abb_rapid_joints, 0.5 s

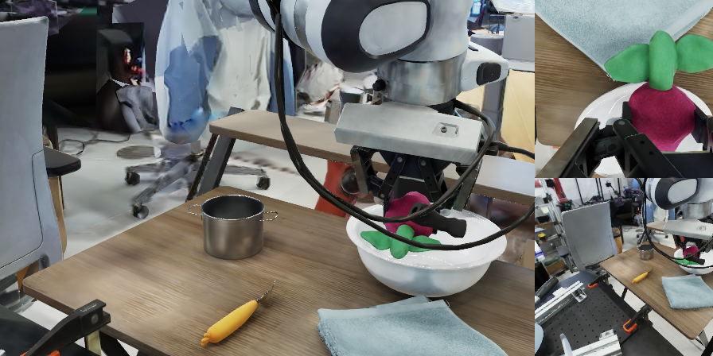R joints -2 29 -6 -118 21 157 -39, 633 -89 136, 20 7 -98, -23 97 3, 51. Camera -37 -376 459, 75 56 -36, 60 -80 0
MoveAbsJ [-2.3,28.5,-6.0,-118.0,21.2,157.3,-39.0], vmax, fine, tool0;
g_MoveTo 51.2;

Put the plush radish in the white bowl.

MoveAbsJ [2.8,41.9,-9.6,-98.4,17.7,151.0,-27.4], vmax, fine, tool0;
g_MoveTo 11.5;
